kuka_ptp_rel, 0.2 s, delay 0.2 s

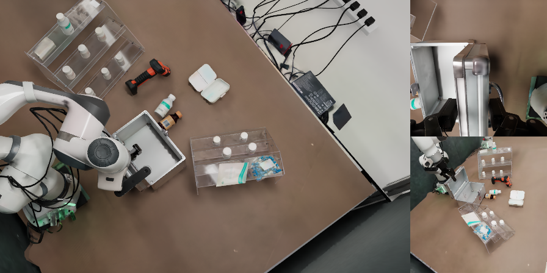R joints -62 -52 24 -159 28 102 31, 258 -121 267, 5 17 -98, -100 -7 -6, 41. Camera 299 -515 1493, 18 25 -95, 82 -58 0

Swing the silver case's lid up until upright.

PTP_REL {A1 -0.43, A2 0.30, A3 0.37, A4 0.28, A5 -0.01, A6 -0.17, A7 0.07}
GRIP(3.4)
